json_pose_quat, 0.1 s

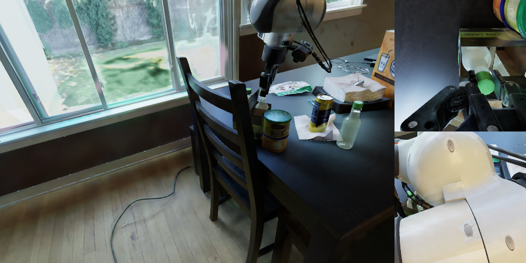R 674 -128 166, 13 10 -99, -53 85 2, 25. Camera 98 393 491, 78 -33 -54, -43 -90 -9
{"arm": {"position": [0.674, -0.128, 0.166], "rotation": [0.074, -0.274, 0.958, 0.030], "gripper": 0.025}}

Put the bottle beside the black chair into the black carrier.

{"arm": {"gripper": 0.041}}
